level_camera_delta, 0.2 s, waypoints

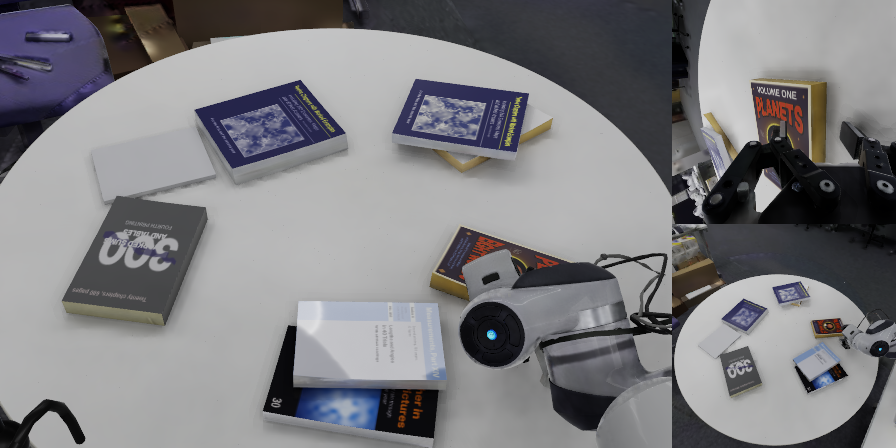R 279 886 719, 34 68 65, -37 73 -57, 60. Camera 922, 0 70 71, 100 0 0

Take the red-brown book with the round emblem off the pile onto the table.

R494462468500499496527
